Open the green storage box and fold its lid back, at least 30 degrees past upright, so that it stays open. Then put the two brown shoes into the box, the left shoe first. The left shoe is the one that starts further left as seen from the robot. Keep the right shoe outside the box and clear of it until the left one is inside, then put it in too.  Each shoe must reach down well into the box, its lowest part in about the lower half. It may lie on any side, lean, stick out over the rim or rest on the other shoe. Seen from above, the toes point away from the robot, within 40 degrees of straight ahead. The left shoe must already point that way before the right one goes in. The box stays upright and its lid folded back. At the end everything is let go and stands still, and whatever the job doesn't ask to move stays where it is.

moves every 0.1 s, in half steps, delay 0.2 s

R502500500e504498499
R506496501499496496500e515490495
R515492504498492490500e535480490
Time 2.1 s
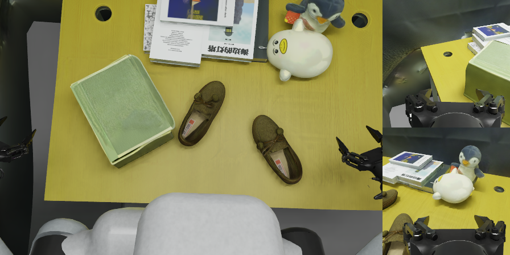C580 R613782302472558576594500535090e576762178 L389779307534556575591499459089e413759183

R522488509499488484500e554468485
R522486513499486482500e568454483
R523484515497482480500e583442485
R520482521496476476500e596430491
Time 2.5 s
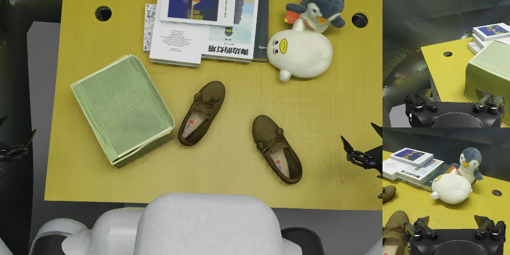C580 R616779303472560575591493540090e583758177 L389779307534556575591499459089e413759183

R515480530496472474500e607416499
R504480540496468476500e613404510
R492482548496466478500e615394524
R476486554495464479500e614386540
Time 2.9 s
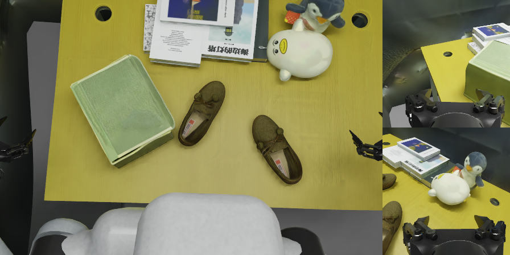C580 R619775308470564570582479554090e601744176 L389779307534556575591499459089e413759183

R457494560495460483500e609380559
R436502565496458487500e602380581
R417516564494456489500e591382601
R395526562493456493500e578388621
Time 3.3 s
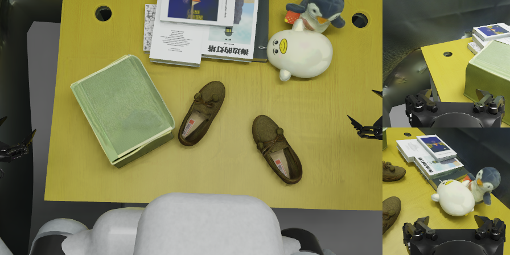C580 R614771320462568562563470572090e622722184 L389779307534556575591499459089e413759183

R377538556492456499500e563400638
R358548547491456506500e545416653
R346558537489460508500e528432662
R332566523490462512500e511448666
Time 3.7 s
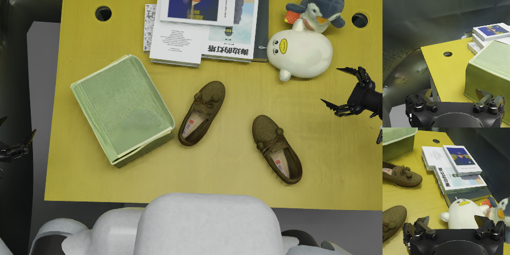C580 R592774333446570548539470587090e636702207 L389779307534556575591499459089e413759183

R323572506488464516500e495470667
R320576491484468517500e478486666
R320574479485470519500e465502658
R323568468485474521500e455518645
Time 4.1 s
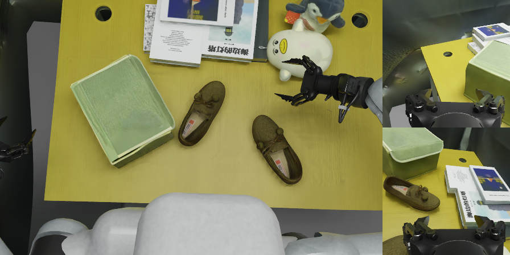C580 R555786339428564527518480596090e637694241 L389779307534556575591499459089e413759183

R333568456485478521500e448530630
R340560449485480521500e442538615
R356554446485484519500e441540599
R372544448486488516500e442540582
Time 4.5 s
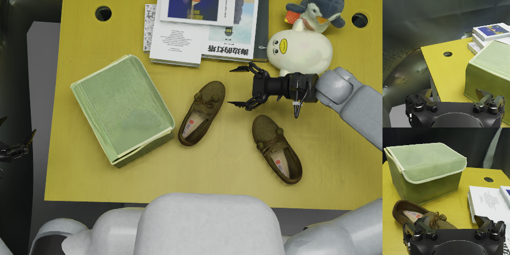C580 R526796334417555512507488599090e630696265 L389779307534556575591499459089e413759183

R391536451486490514500e448538565
R412528456490492512500e455534550
R436520468493494507500e467526534
R464514477495496505500e481516519
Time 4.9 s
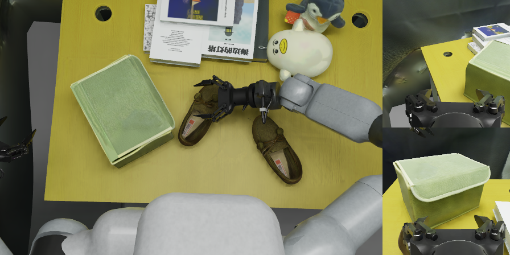C580 R502803326411545502501497600090e620703280 L389779307534556575591499459089e413759183

R484506490e491506509
R496504499
hold
hold
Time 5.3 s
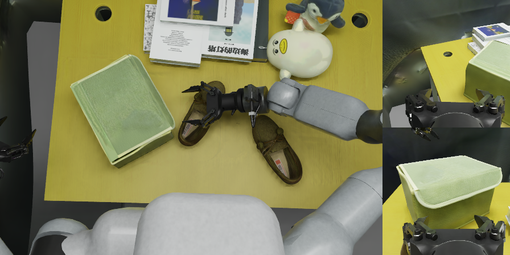C580 R496805322409542499499500600090e616706284 L389779307534556575591499459089e413759183

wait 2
R485508496500500498460
R471516495500500498460
R458520489498500500460 Le483476481
R455522487498500500460 Le478470475
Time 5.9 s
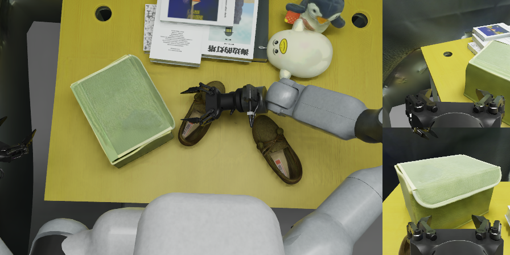C580 R494806323410543500500500600071e615707285 L389779307534556575591499459089e413758182

R462516488500498500460 L501506496
R466508487500498500464
R469504487500500500479
R469500483500500500495 Le481474481
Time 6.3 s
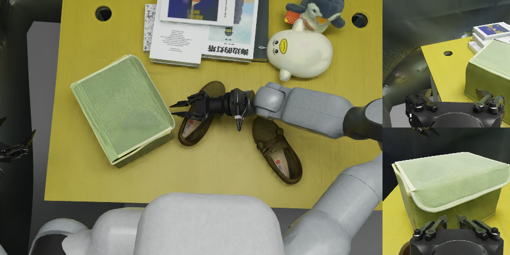C580 R487809320410543499499500600013e611710288 L389779307534557575591499459089e411755180

R484476486 L529494481508490499460e541480451
R497452494 L558492460512480498460
R503426506 L585482450518474497460
R501412508 L589474451522474498460
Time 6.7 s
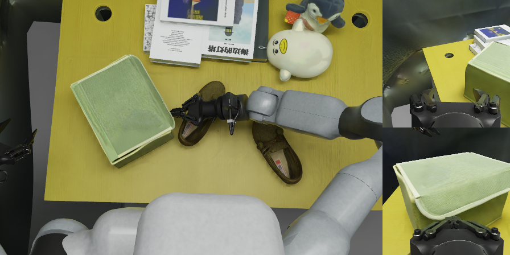C580 R483808317410543499499501600000e610709289 L392779305531554579593500464069e417753174

R488390500 L595476446522472496460e604340366
R479376495 L593476446520472497465e507238341
R457366483 L606490428515472492481e476214374
R443366475 L612490427516472487500e485262434
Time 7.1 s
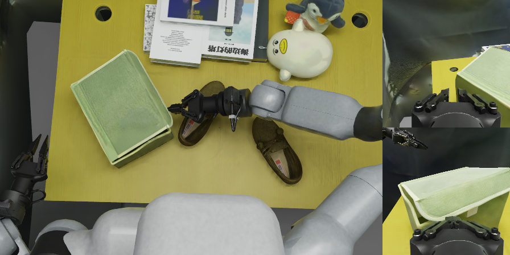C580 R482792317410544499500502600000e615701286 L408774296514539591598505483011e445739157

R418384457503498506500 L595492438513474490500
R400404447503498508500 L578494447511476490500
R390446433501496506500 L542496471507484491500e467444499
R387474429501494506500 L512506486499494494500e442472503
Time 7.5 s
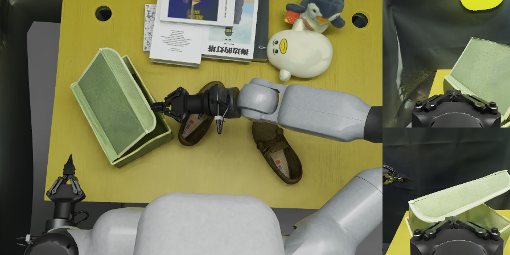C580 R469769312409542501502501600000e615693286 L427771284498527596600503501000e443698142

R393506428499494504500 L497506494
R397520430499494504500 L495506493
R406526432 L493504493e440484508
R411526439 L493504493e423482511
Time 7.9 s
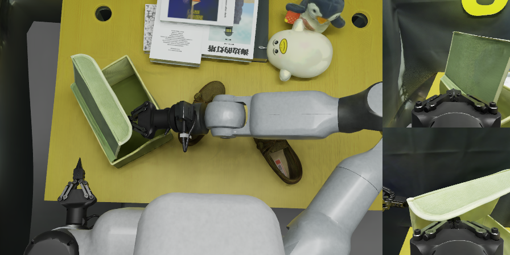C580 R449765302408539501501500600000e603696296 L432771282495525597600501504000e437692142

R484518462 L483528484
R554508481 L460550476
R616510501495506497538 L449580474e418532519
R641512508493510493538 L449594474e417548524
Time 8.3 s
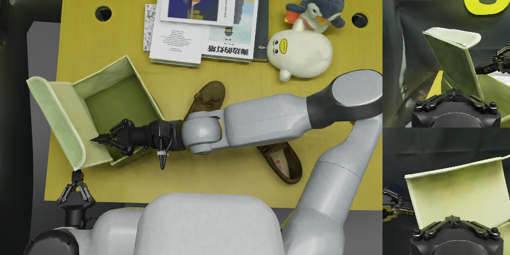C580 R439770292408538498498500600000e594702301 L429774280495525597600500506000e429692144

R651518504485518484531 L467608481
R651522506478526475512 L478616489
R647520496471528470500 L498612502
R645520497469530469500 L512608510
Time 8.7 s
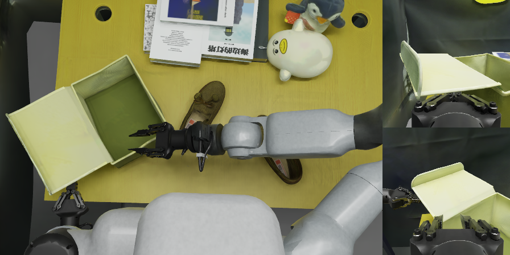C580 R466774291411546501506509599037e615696285 L422793276494526596600500506000e421703146

R644520499471532470500 L523592517
R642520499471532470500 L526578520
R639524498471530470500 L528558522e484560529
R638524500473530472500 L528548522e477550530
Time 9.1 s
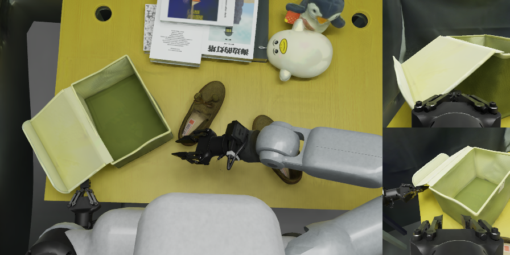C580 R496781288426567504530528591037e631689262 L427813278495526596600500505000e423722150

R636528500473530472500 L529534503
R635532498473530474500 L526526484
R636536500473530472500 L519514452e480488499
R660542498470532466500e480368511 L511506433e469472495
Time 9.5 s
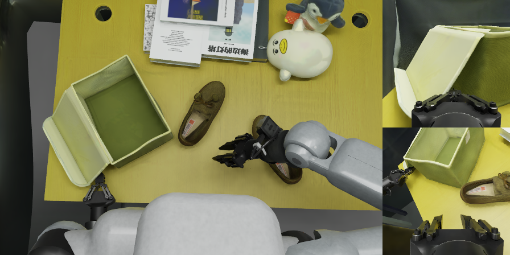C580 R523788285443582500553537577037e637688241 L435821281495526597600499505000e425730154

R687550502469534458500e470362525 L509466446492514503538
R695552505469534456500e461376537 L503428471485528505538
R649548506478522467500 L497376509485540507530
R597550498485512480500 L500356524483546507511
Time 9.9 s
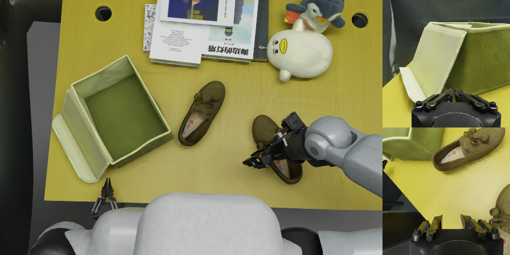C580 R549797282458590491573540556037e635672242 L440819271501530595600500499017e419722153

R567554491488510488500e475476559 L508346535483550507500
R553554491492508491500e469474570 L518348538483552507500e391332575
R539534488493500493500 L541374554485564510500e419390576
R515512490 L556402570486572514500
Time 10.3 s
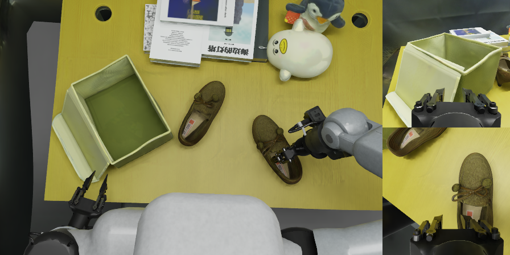C580 R567806284469594487583534544037e630664250 L440794274530544584594501466037e392694161

Re474472537 L571438590492578515500
Re466464542 L584468596497580517500e372594671
R507502493 L583486600499578518500e384596721
R503502495 L579490603503576520500
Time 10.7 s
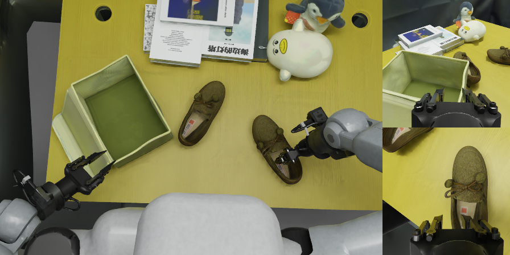C580 R570809283469594485584534543037e626660257 L452779286563558552564500423037e374685183

L575502589508576523500
Re476478526 L569508578510574525500
Re472476529 L567512562514574526500
R507500495 L568510558521574527500
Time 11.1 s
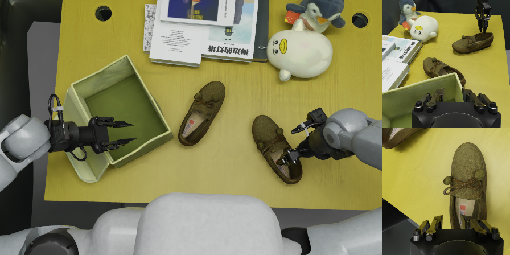C580 R570809282470594484584534543037e624658260 L467778301572568512512504401037e359694230

L566512544523572527500
L567512538524572524500
L565514526526572524500
Re486488514 L566514520530572523500
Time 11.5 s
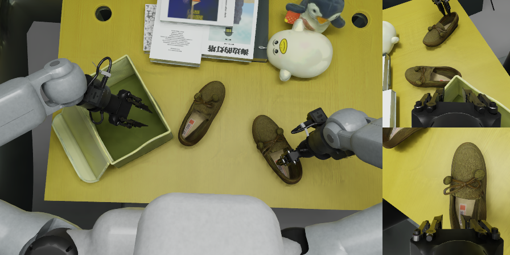C580 R571809282471594484584534544037e622656262 L477779309556582486459512410037e369687271

Re486490514 L566514509532572523500
L567516503532572523500
L566518497530574521500
L564522496528574522500
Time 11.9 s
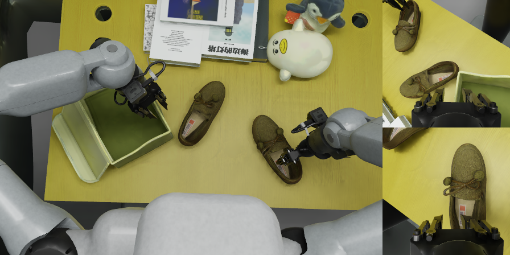C580 R571809282471594484584533544037e620655264 L485782314529594482418514445037e388680294

L562530494528574524500
L563534490528574524500
L558550484526572520500
L554562481524570520500
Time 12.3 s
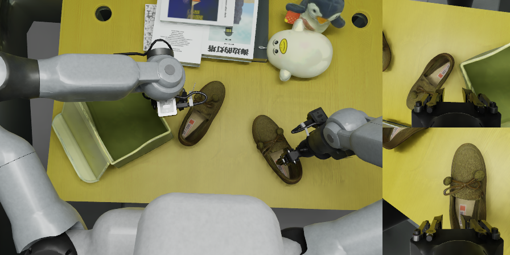C580 R571809282471594484584534544037e620654264 L493785316503600496400503493037e411673307

L540580471515556518500
L531592467510546513500e571574527
L524592472506536509500e546592521
L526588461501532506500
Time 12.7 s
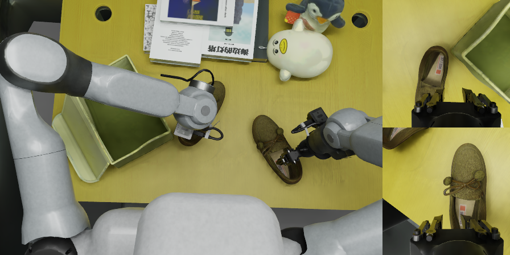C580 R571809282471594484584534544037e620654264 L498795319489598517407484532037e432674314

L527554469498522502500
L523528466494510499500e521526503
L526514475495506497500e511516502
L528514471493508495500
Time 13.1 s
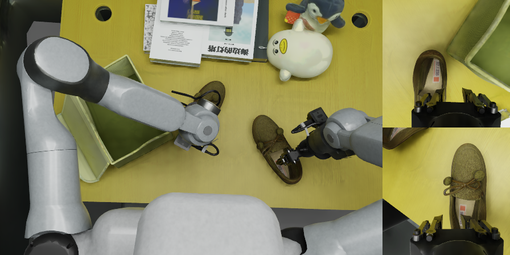C580 R571809282471594484584534544037e620654264 L498807318486596524413476544037e437686316

L528512471493508495500
L528512471493508495500
L515510481496506499500
L508506487
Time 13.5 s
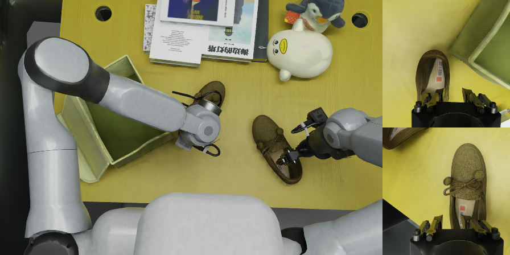C580 R571809282471594484584534544037e620654264 L500807317487597523413478545037e437687316

L505504493
L503502495
L502502498
hold
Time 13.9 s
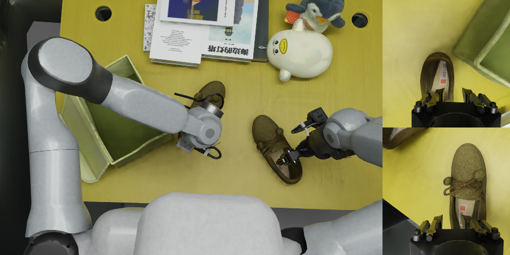C580 R571809282471594484584534544037e620654264 L501808315488597522414479547037e438687317

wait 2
R491530497 L503522506
R481560495502498500500 L506546513
R478568489 L501558516e492568499
R480562487 L497558517502498500500e483572497
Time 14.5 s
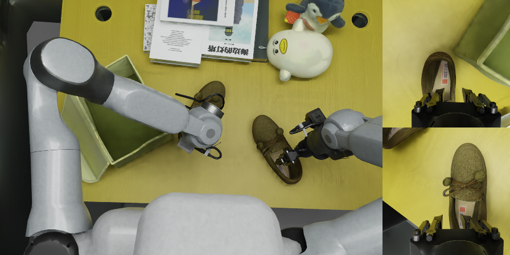C580 R570813282471594485584533544037e620657266 L502811315489597522414479547037e438690317

R486550490 L495548509
R489540492 L495534509
R493522495 L496526511
R498508500e509514494 L497526507e493528497
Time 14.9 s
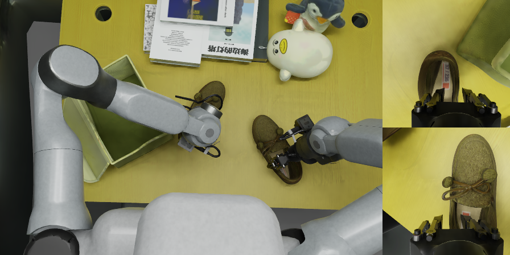C580 R566824280471594484583533545037e621667273 L502822318489597522414479547037e438700316

R501500506502500500463e509506491 L499514504500500500463e493522497
R501500506502500500463 L498504500500498500463
R501500504500500500474 L499496506500498500475
R501500504500500500485 L501498504500500500486
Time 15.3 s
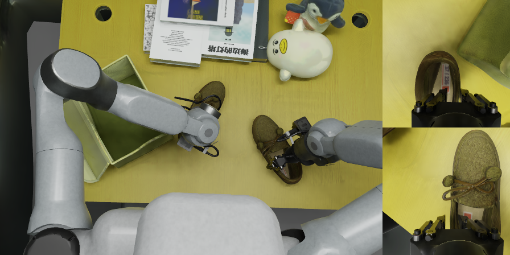C580 R566826280471594484583533544021e621670273 L501826318488597522414479547020e437704316

R501500504500500500485 L501498504502500500486
R501500504502500500485 L499498504502500500486
hold
hold
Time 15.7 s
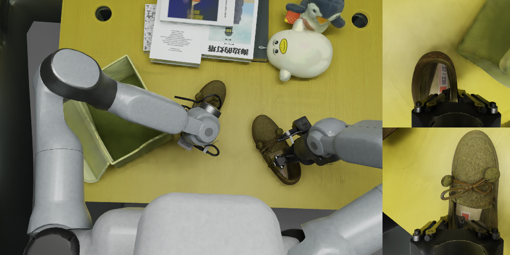C580 R566826280471594484583533544016e621670273 L502826319489597522414479547015e437704316

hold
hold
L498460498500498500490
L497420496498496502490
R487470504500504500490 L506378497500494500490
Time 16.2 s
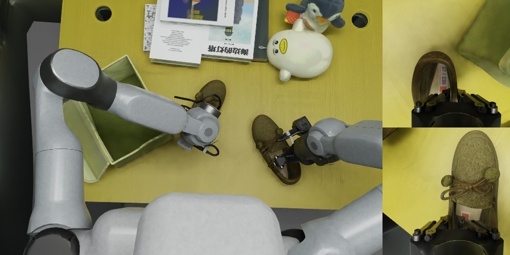C580 R566826280471594485583533545016e621669273 L501825318488597522414479546014e436703316

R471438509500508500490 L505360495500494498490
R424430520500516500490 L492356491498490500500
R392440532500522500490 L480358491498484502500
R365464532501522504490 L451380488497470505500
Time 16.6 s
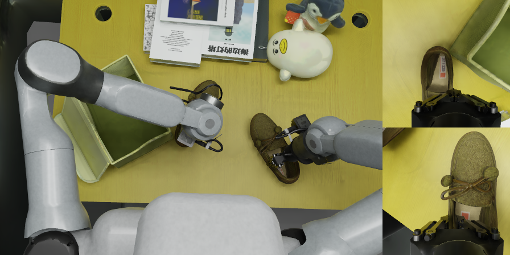C580 R562819282471595486586532540015e621666271 L499801317485597519412478541000e432690316

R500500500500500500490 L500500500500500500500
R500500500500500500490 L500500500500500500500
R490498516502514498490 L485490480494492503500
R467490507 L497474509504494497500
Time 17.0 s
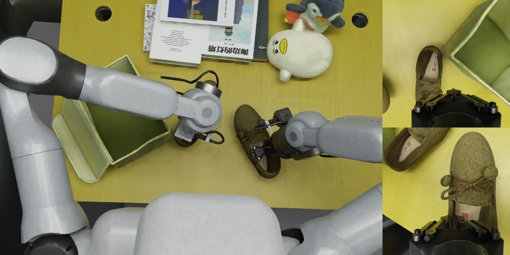C580 R550814286470595490589532532015e619665274 L495787316481597517409477534000e426680314

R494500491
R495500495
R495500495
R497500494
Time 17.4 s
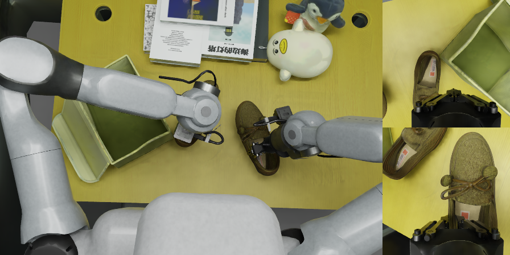C580 R548813288470595492591531529015e619665274 L493784315480597516408476531000e425680314

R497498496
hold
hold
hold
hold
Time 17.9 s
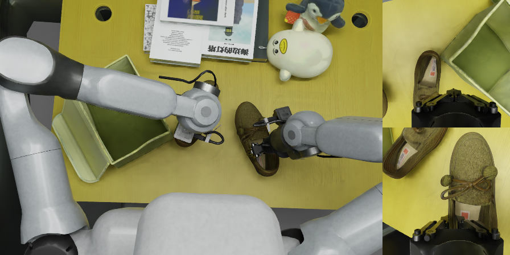C580 R547813288470595492590531529015e619665274 L493784315481597516408477531000e426680314

R500516500 L508532499502506502538
R500532500 L516562497505510503538
R502542500 L519590493503512506530e565524514
R502544500 L522596496505512503511e569532511
R502538500 L516586501507512505500
R504530499 L512578496505510505500
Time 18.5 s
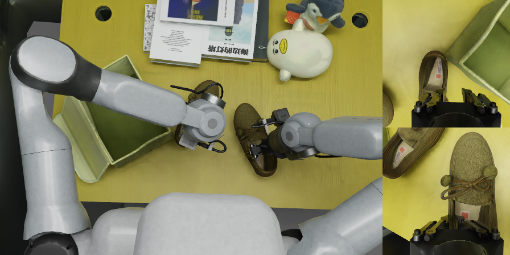C580 R547819288469595492590532529015e618669277 L498797314481596520410475537036e434685316

R502516500500500500524 L508542499
R502506502500500500524 L498514500
R502502502500500500521 L499500506
R502502502500500500507 L499500504
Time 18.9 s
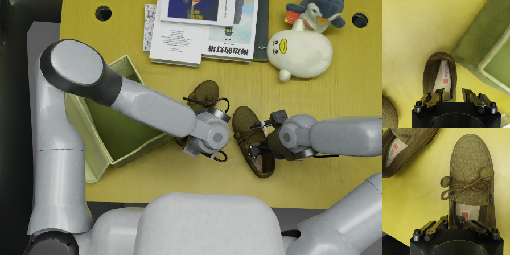C580 R547823287469595491590532529024e617672280 L500809314480595524413472541037e442691317

R502502502 L499500504
R504504501 L499500504
L499500504
hold
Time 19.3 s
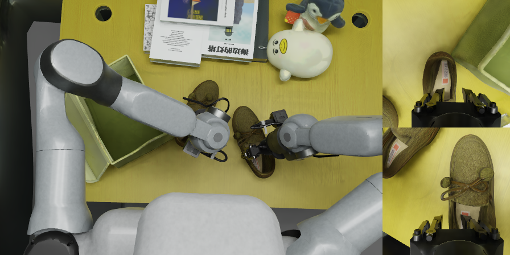C580 R547823288469595491590532529038e617672280 L500809314480595524413472541037e442691317

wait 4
L495522507500498498500
L490546514
L484558513
L485558510e489548498
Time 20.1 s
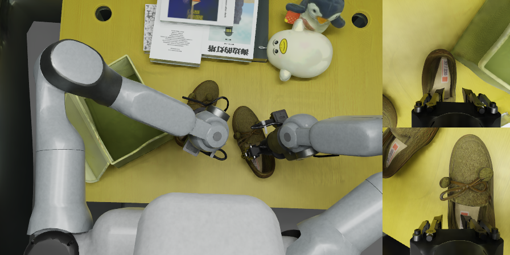C580 R547823288469595491590532529038e617673280 L500811316481595524413472541037e442693317

R498504500500498500500 L489546508e487544496
R496508499498496500500 L490538502
R493510497498494500500 L494530503
R494512499498492500500 L492528503
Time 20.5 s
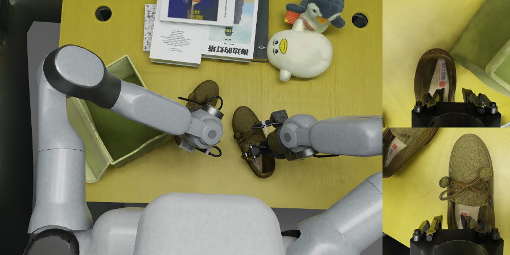C580 R547824288469595491590532529038e617673281 L497821318481595524413472540037e440700317

R494508499498496500462 L496518499498498500462
R498502500500498500462 L497508496498498500462
R498500500500500500473 L501502496498500500474
R498500500500500500485 L501502496498500500485
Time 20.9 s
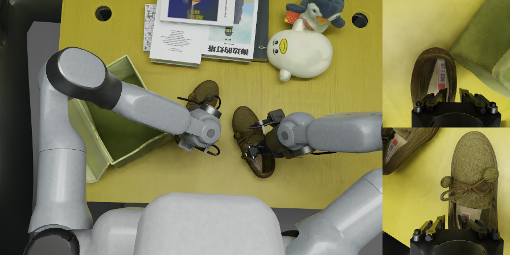C580 R546826287469594489589533532022e615674283 L496825319481595524413472540021e440702316

R498498500500500500485 L499502496500500498484
R498498500500500500485 L500502498500500498484
L499502496
hold
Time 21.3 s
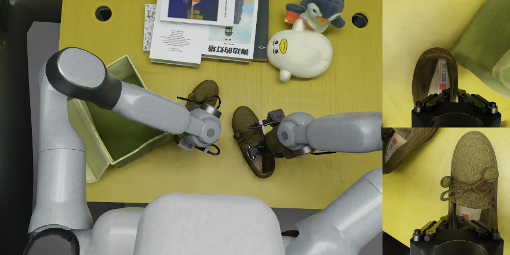C580 R546826287469594489589533532016e615674283 L497825319481595524412473540016e440703316

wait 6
R500494502 L502494498
R500488502 L504488499
R502482500 L507480503
R504478499 L508472511
R502478500 L511468516
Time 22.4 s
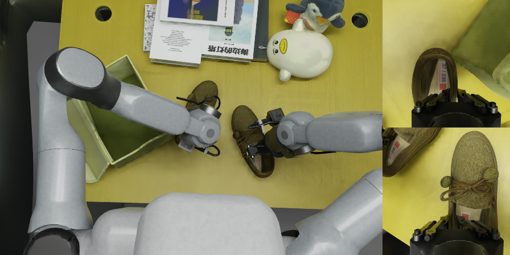C580 R546824287469594489589533532016e615673283 L497825318481596522412474540015e440702316

R502480502 L511470516
R502488500 L507478515
R502496500 L504486513
L502490512
